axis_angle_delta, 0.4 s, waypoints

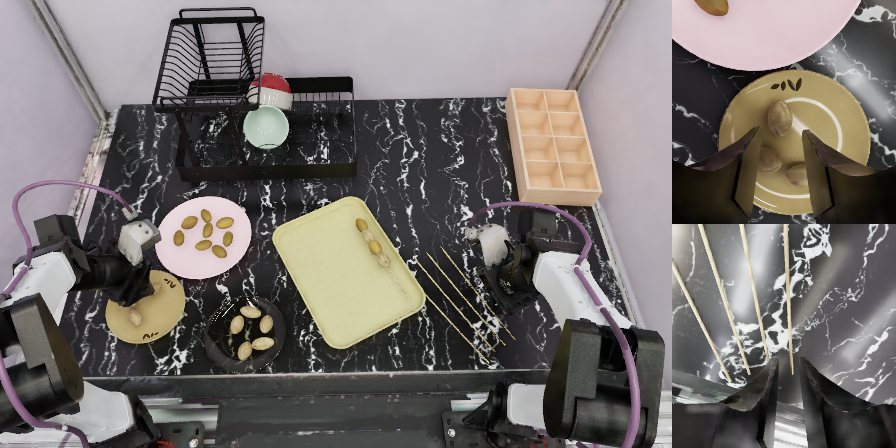R 214 -340 52, 25 11 -96, 45 -90 1, 17. L 288 337 62, 44 -47 -77, -72 -69 1, 34. Camera -151 -25 956, 53 -1 -85, -4 -100 -1

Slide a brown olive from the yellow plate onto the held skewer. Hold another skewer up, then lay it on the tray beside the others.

right position: -1.6 -1.0 -0.8; rotation: -0.35 0.91 0.23 7.1; gripper: 1.7
left position: 0.0 0.0 0.0; rotation: 0.94 -0.19 0.28 0.1; gripper: 3.4
